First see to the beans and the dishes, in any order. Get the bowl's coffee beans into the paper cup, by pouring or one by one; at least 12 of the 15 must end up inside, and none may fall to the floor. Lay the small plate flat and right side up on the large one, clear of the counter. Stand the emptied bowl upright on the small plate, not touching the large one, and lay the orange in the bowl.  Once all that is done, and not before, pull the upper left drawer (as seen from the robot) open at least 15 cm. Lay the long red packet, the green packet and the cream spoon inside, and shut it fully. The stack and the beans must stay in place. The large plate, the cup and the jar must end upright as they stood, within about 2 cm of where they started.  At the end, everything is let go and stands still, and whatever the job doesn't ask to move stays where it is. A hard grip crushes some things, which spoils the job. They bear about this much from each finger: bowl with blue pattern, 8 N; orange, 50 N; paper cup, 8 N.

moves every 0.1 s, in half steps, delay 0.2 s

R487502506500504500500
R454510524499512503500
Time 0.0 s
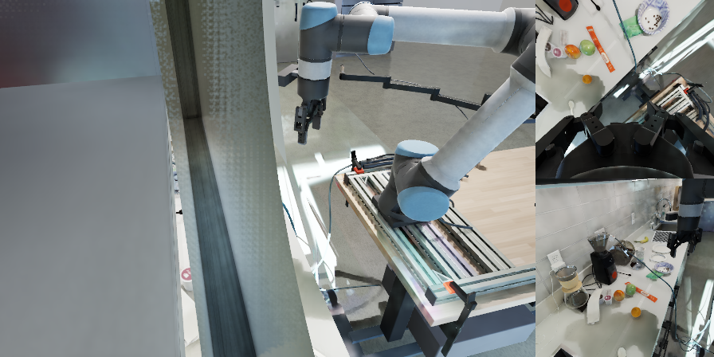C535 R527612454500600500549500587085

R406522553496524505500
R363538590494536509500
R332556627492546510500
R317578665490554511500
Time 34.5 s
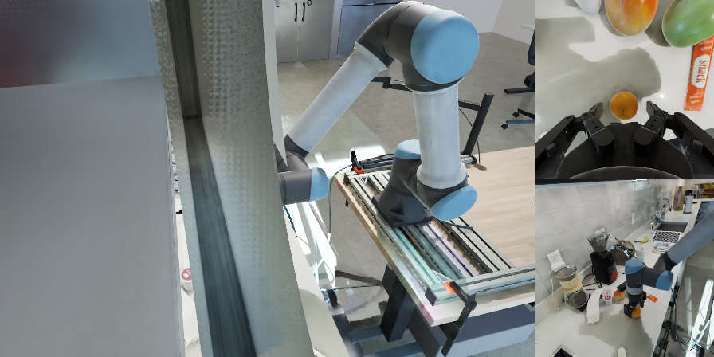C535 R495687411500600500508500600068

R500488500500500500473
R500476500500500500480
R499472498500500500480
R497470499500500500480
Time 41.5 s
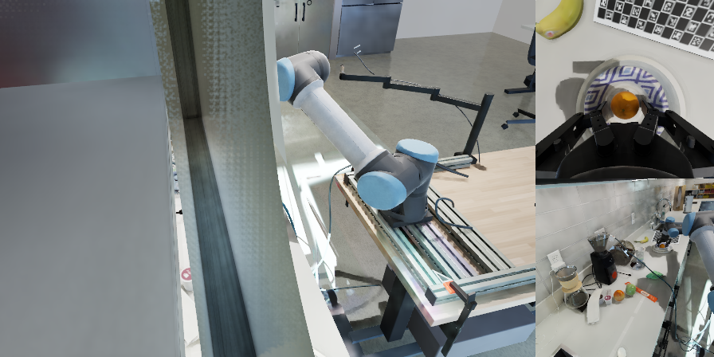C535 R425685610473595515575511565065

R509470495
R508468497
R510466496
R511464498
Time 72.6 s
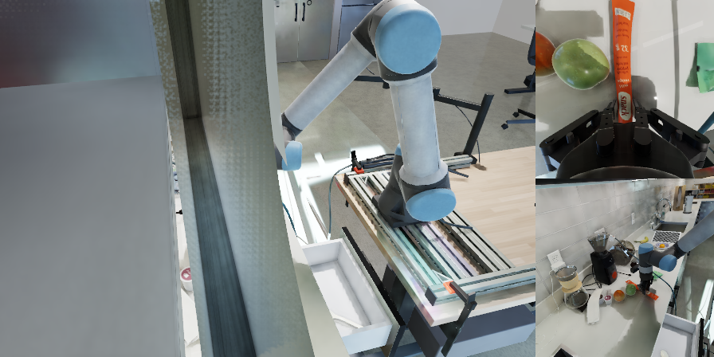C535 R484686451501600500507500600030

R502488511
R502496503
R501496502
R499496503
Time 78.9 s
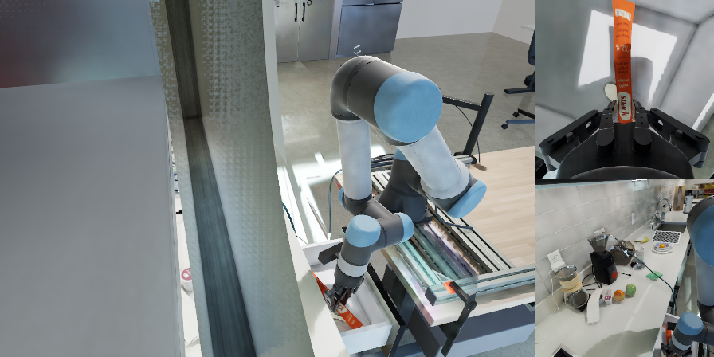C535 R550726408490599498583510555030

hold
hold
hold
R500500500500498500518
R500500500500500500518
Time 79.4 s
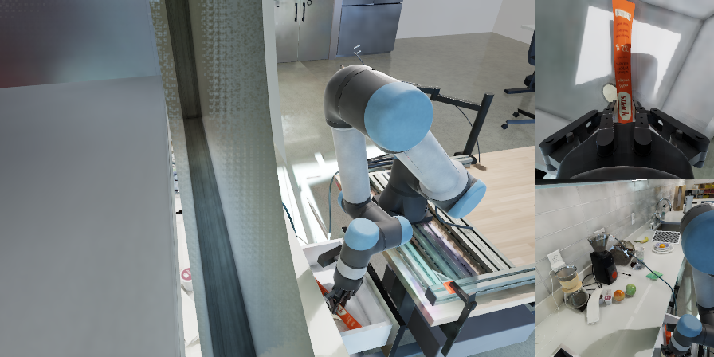C535 R550727408490599498583510555030

R500500500500500500517
hold
R500488500
R502476499
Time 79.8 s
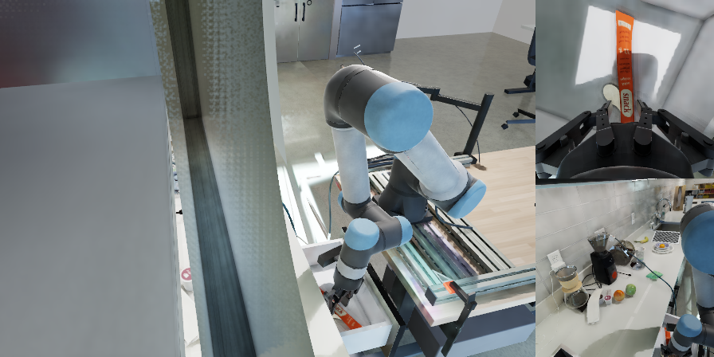C535 R550727408490599498583510555048

R502468499
R502470499
R502470499500500500537
R504468500500500500537
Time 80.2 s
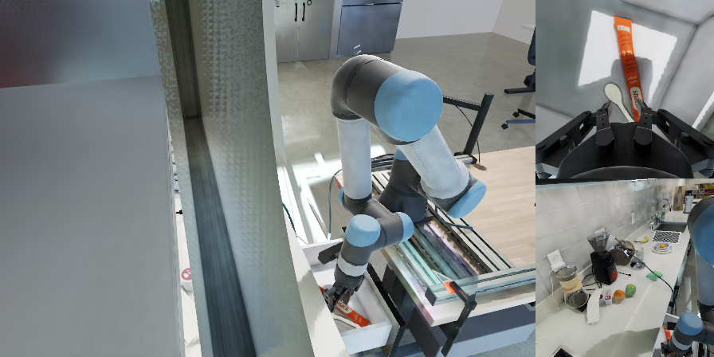C535 R550723408490599498583510555048

R506466499500500500536
R506468499500500500523
R504480500500500500510
R503492501
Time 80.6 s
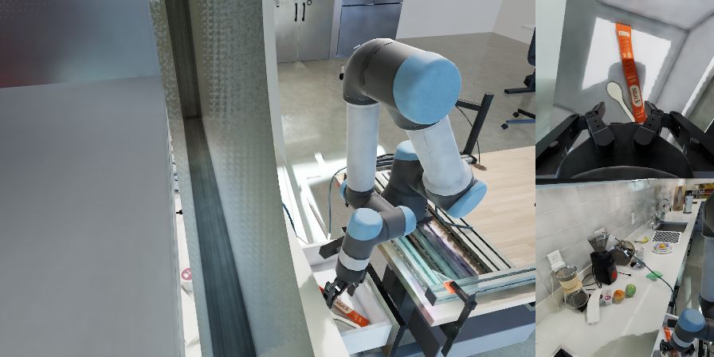C535 R551717408490599498583510555085

hold
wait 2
R503488501
R510462501
R520430506
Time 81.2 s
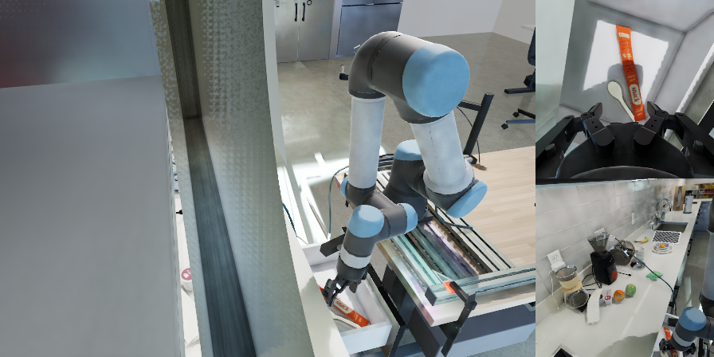C535 R551716408490599498583510555085

R532410511
R542408514
R543424516
R533450512
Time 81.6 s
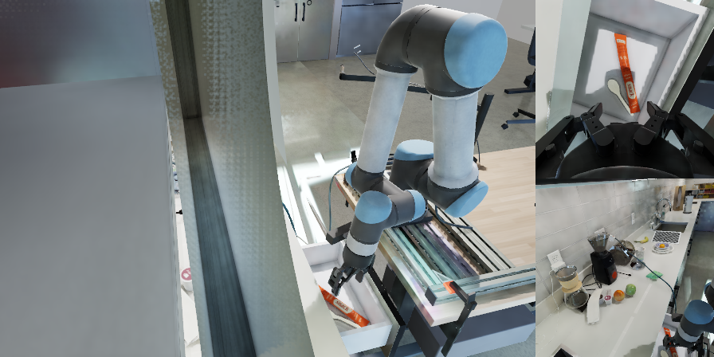C535 R556702409490599498583509555085

R516478507
R504494502
hold
hold
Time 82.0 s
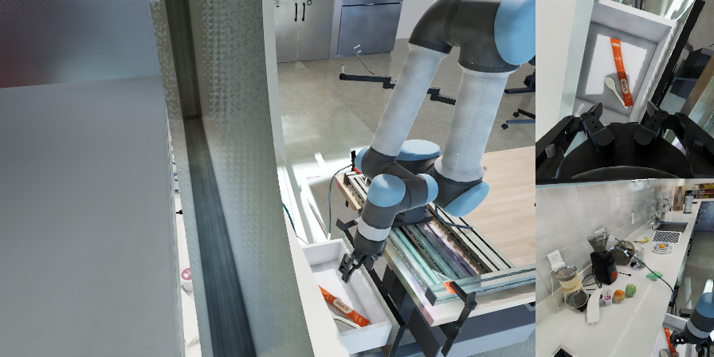C535 R560696411490599498583510555085

hold
R489498502
R462492507498506501500
R419484517498514501500
R377474534497524502500
R344466556497528502500
R323456586495532503500
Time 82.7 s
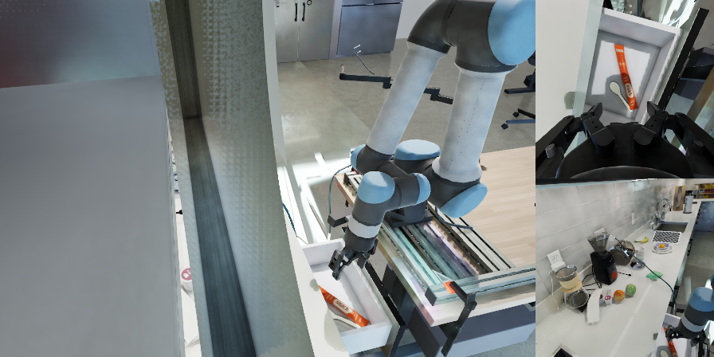C535 R552694413489599498586510551085

R312448618494536506500
R312438649494538506500
R326432676495538508500
R348428695497536507500
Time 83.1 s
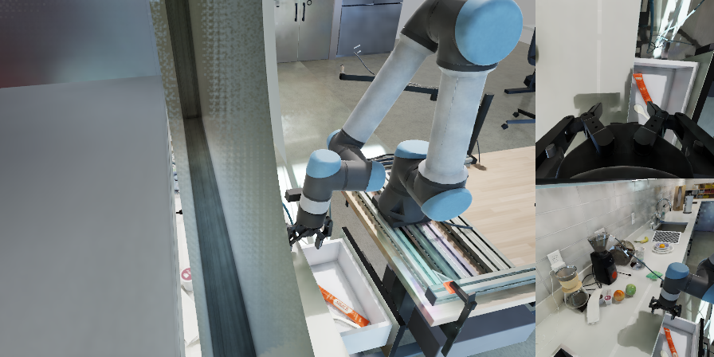C535 R516685433486599497595514528085

R378430702497536507500
R406434694499532506500
R435440672499526506500
R459452636500520504500
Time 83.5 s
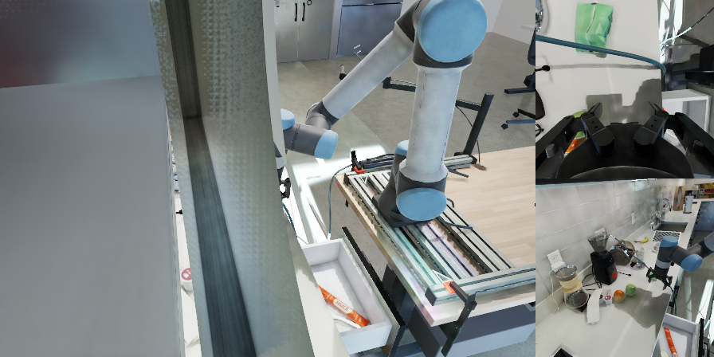C535 R492673469482598499598518506085

R478468586500512504500
R491484539
R495494510
R497496502
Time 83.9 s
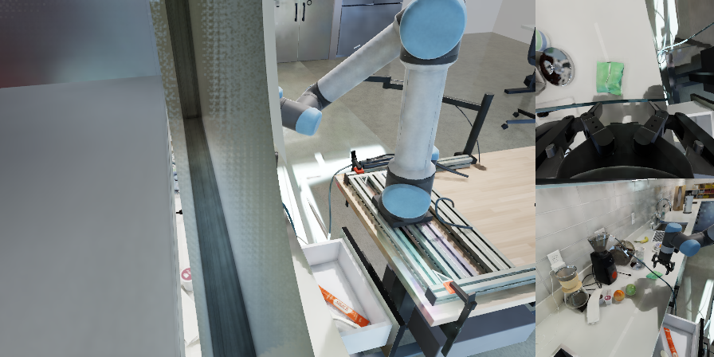C535 R487667487480598501598520497085

R497496502
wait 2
R483514518500504500500
R450552557499514503500
R425590591500524504500
R433590586500522504500
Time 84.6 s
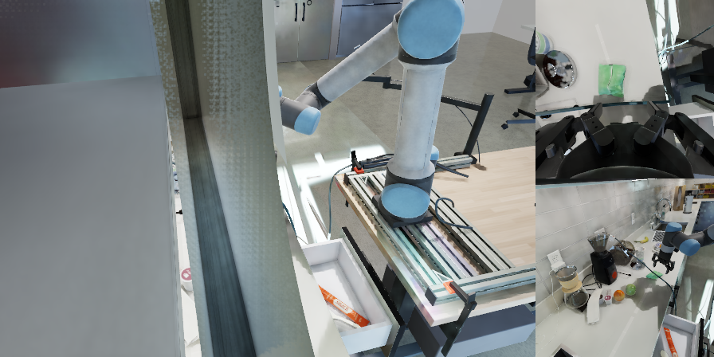C535 R484669491480598502598521494085

R466552547499512503500
R492516514
hold
hold
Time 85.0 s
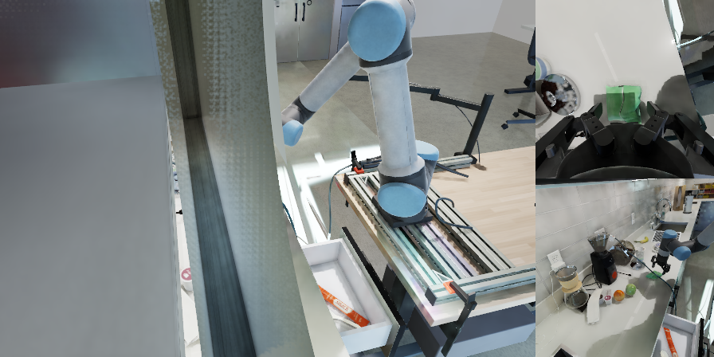C535 R475680502477597503596523485085

hold
R497520499
R491554496499504498500
R490568495
R495546496
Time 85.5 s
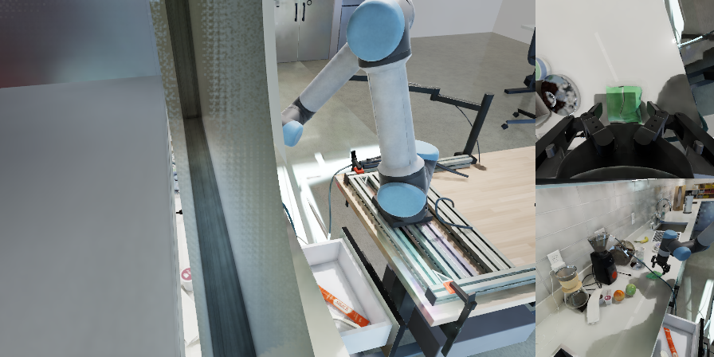C535 R475682502477597503596523485085

R499514498
hold
hold
hold
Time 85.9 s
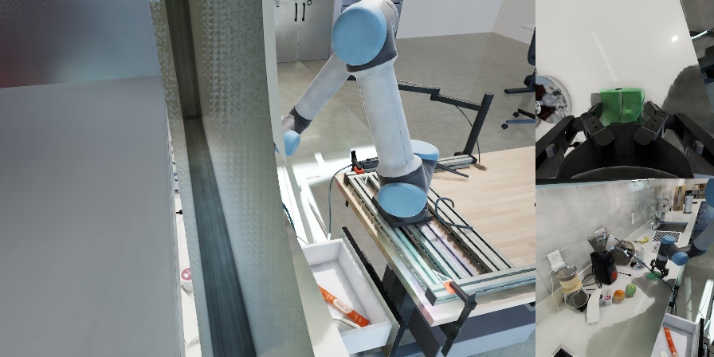C535 R474689501478597503596522483085

R493506500500500496500
R485508502500500493500
R485510502499500484500
R491510501496500479500
R496510500496500474500
R497510499495500477500
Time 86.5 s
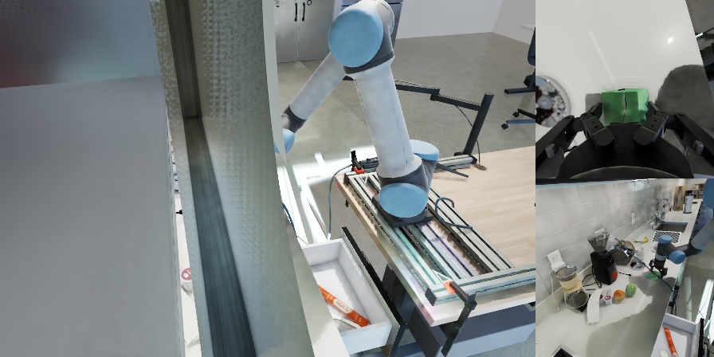C535 R472691502486599503598514483085

R499506498498500485500
R499504498499500494500
hold
hold
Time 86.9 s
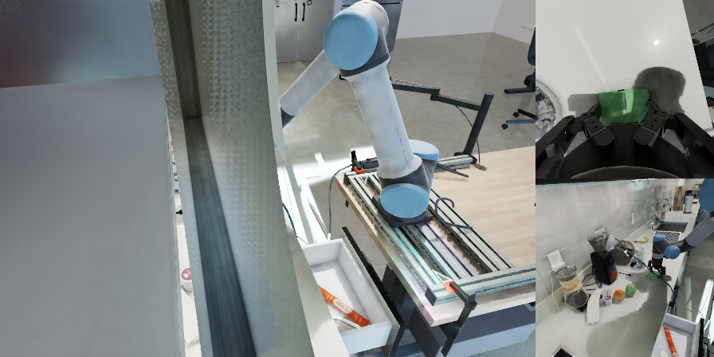C535 R471692501497600500598504483085

R500502500500500500493
R500502500500500500493
R500502500500500500494
hold
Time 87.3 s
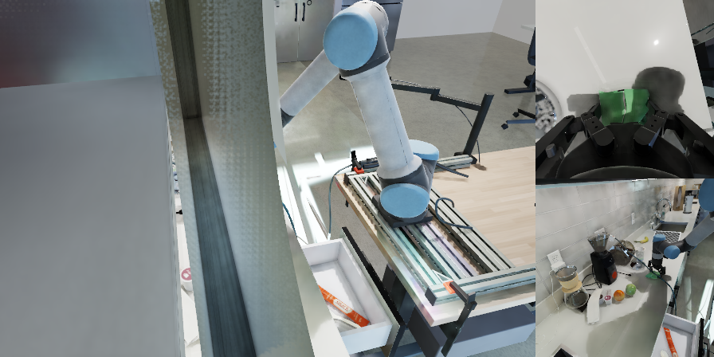C535 R471692502496600500598504483078

R500496500
R500488500
R504486510
R506488517
R505490523
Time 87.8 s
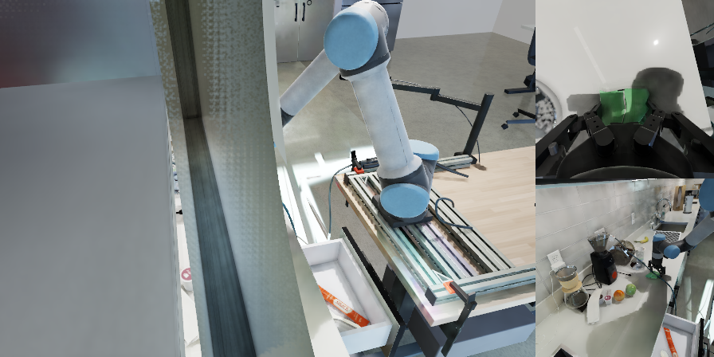C535 R472691502497600500598503483078

R505490520
R504490518
R504490518
R504490518
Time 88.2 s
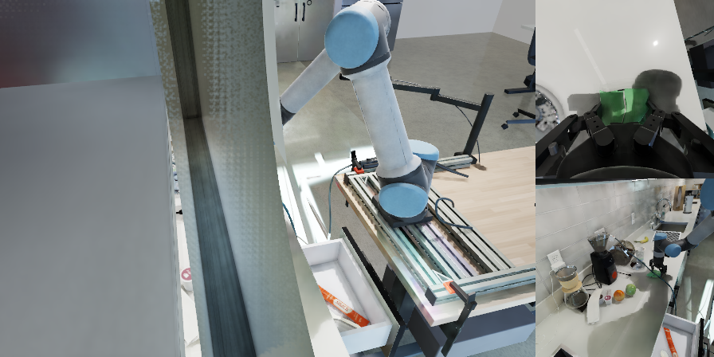C535 R473690505497600500598503483078

R503490512
R502480511
R503472512
R502474511
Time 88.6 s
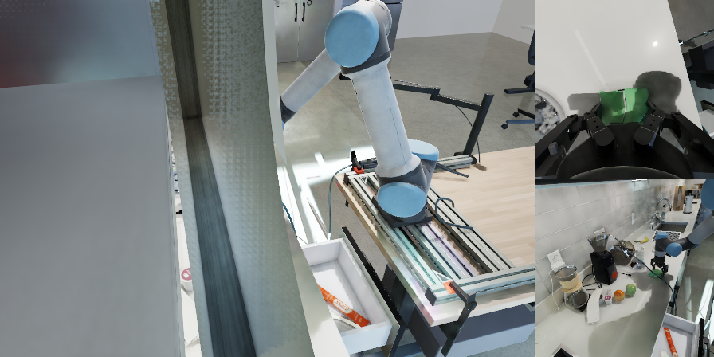C535 R473689507497600500598503483078

R500474512
R500472512
R500474512
R500484507
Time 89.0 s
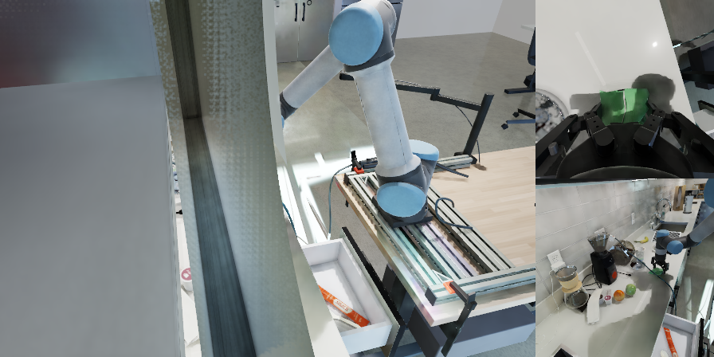C535 R474685509497600500598503483078

R498492504
R498494504
R498494504
R498496501
hold
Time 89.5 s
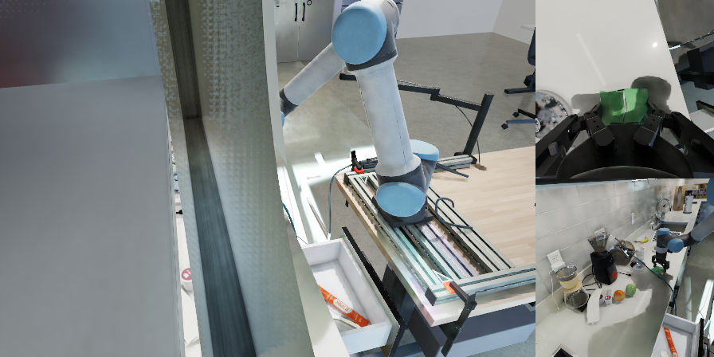C535 R474684510497600500598503483078

hold
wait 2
R513470506
R544412515500506500500
R578362520500510500500
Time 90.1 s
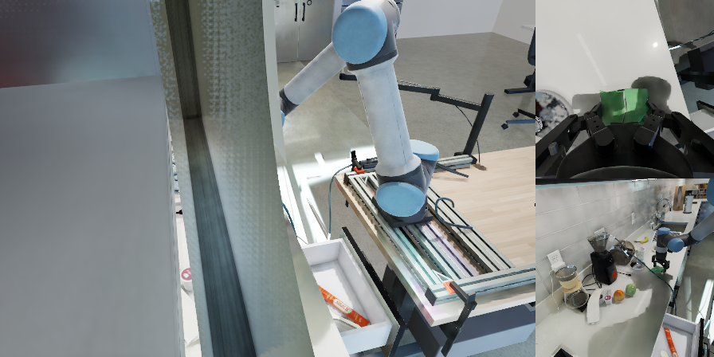C535 R474682510497600500598503483078

R578374513500512500500
R545434505
R514486500
R503506501
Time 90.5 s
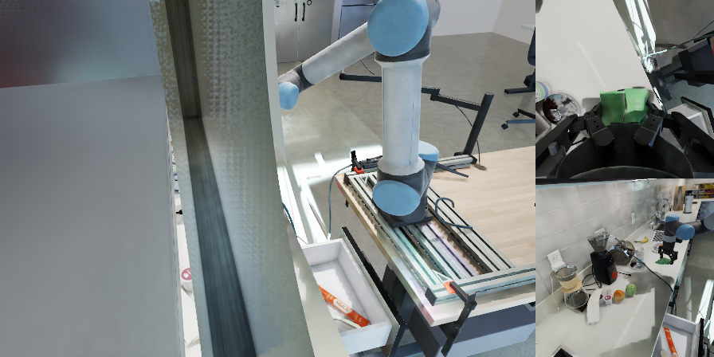C535 R486661513496600501597504477078

R502504499
R503504498
R503504498
R502504499
hold
R505504485
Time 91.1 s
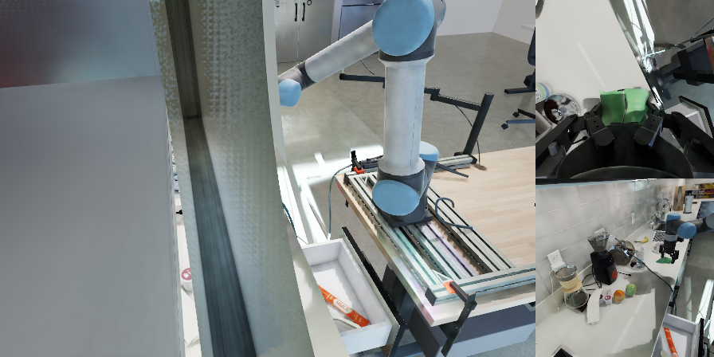C535 R486662513496600501597504477078

R515512444499502498500
R534522387499506498500
R561534336500510500500
R592542302503514501500
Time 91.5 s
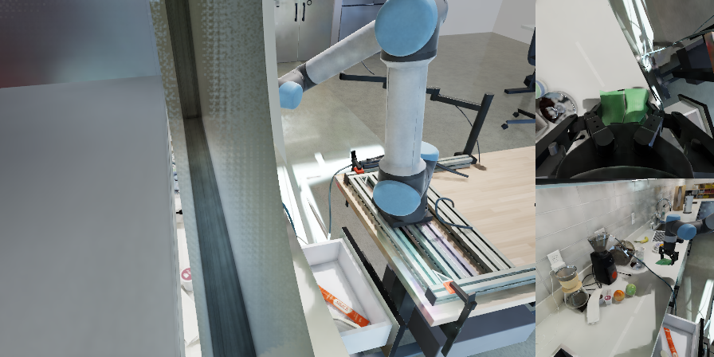C535 R488663507497600500597503476078

R623552288503516501500
R650556290502518499500
R673560308500516500500
R684560337500516500500
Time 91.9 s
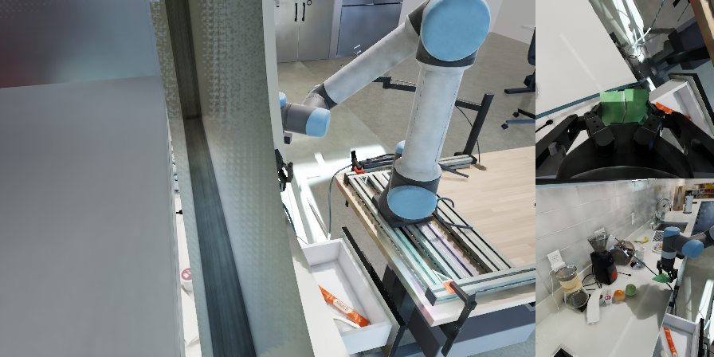C535 R509673467497600501594503467078

R681558371501514502500
R663550406501514502500
R629540439501510502500
R583526467500506500500
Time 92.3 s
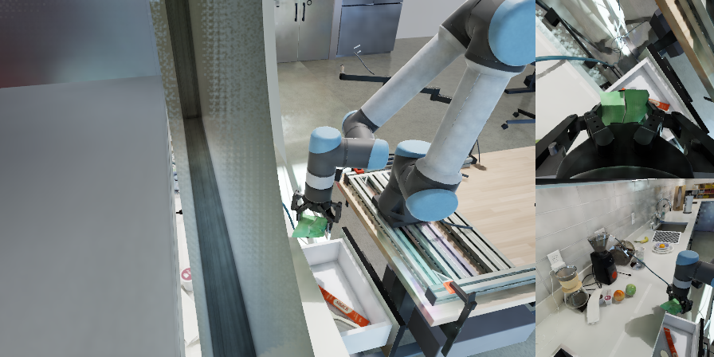C535 R542684441497600501591503458078

R537512487
R508502497
hold
hold
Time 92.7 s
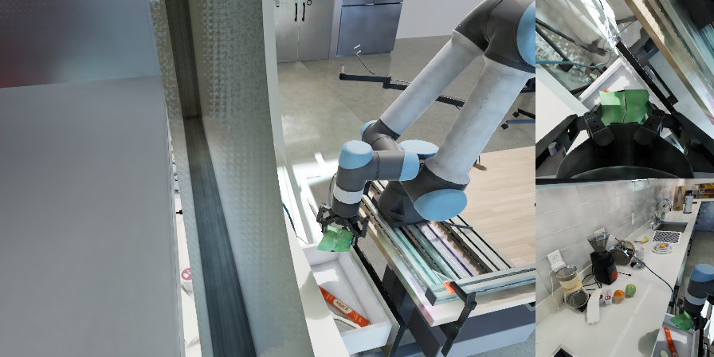C535 R552687437498600501590503456078

hold
R497510499
R496522500
R496532500
R497530499
R497530499
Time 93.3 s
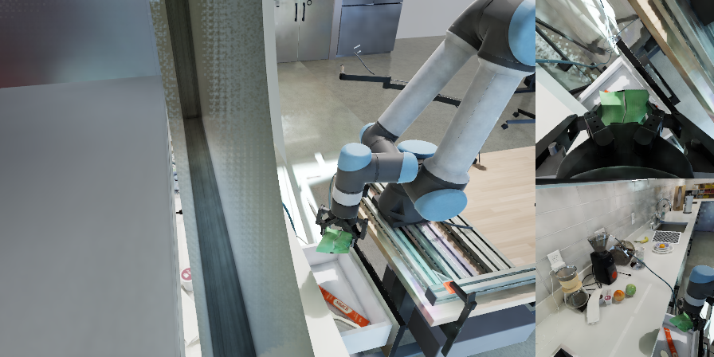C535 R551690437497600501590503456078

R497530499
R497534499
R497530499
R498530501
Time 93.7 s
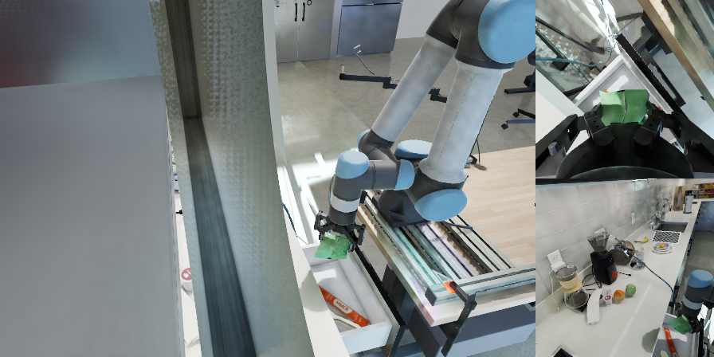C535 R550695437497600501590503456078

R498530501
R498534501
R497530499
R497530499
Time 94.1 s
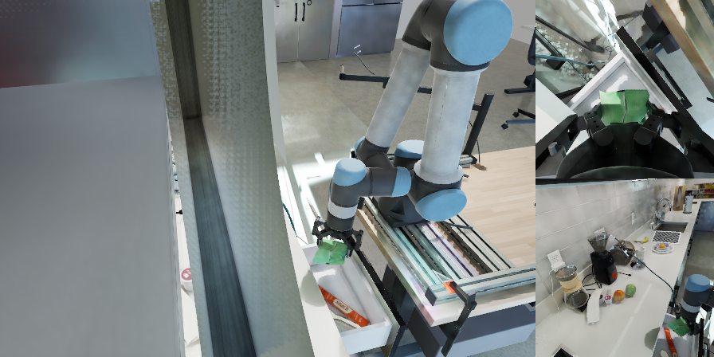C535 R549701436497600501590503456078

R497530499
R497534499
R497528499
R496530500
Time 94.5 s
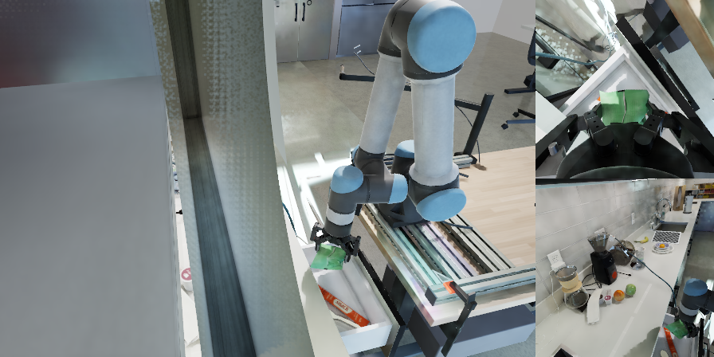C535 R548706436497600501590503456078

R496530500
R496534500
R496528500
R494528499
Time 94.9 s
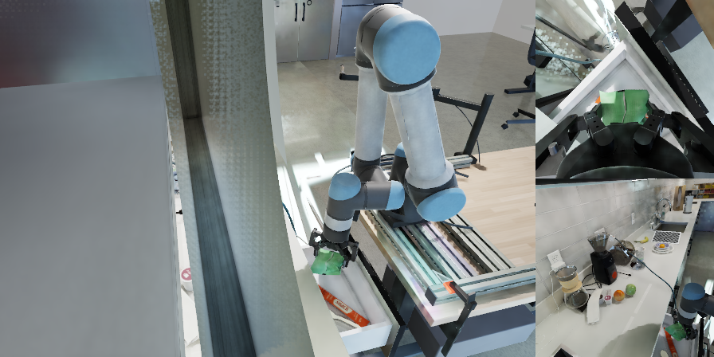C535 R548712436497600501590503456078

R494530499
R493534500
R494530501
R496528500
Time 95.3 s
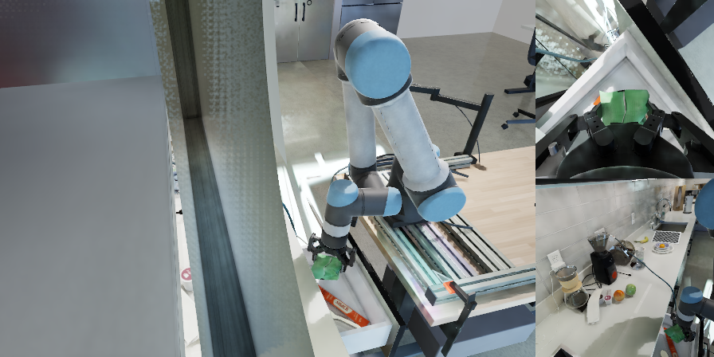C535 R547717436497600501590503456078

R496530500
R494534499
R496530500
R496528500
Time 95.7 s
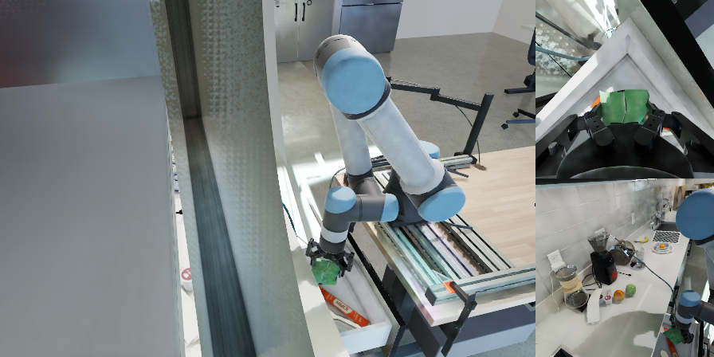C535 R546723436497600501590503456078

R496530500
R496524500
R497518499
R497512499
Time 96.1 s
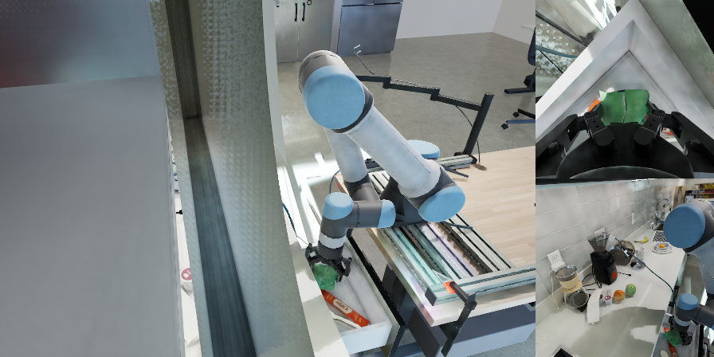C535 R545728436497600501590503456078

R498512501
R498510501
R498506501
R498506501
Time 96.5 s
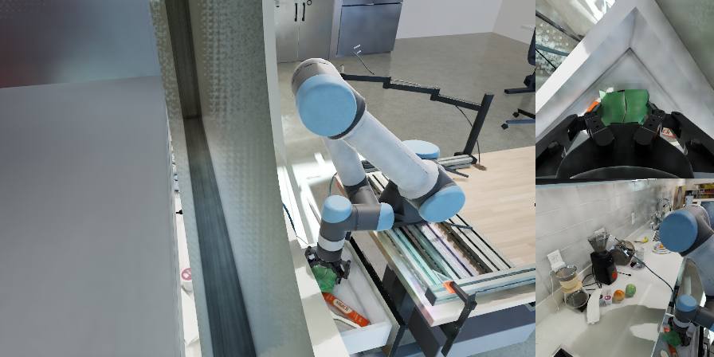C535 R544730436497600501590503456078

R500502500500500500507
R500502500500500500507
R500500500500500500506
hold
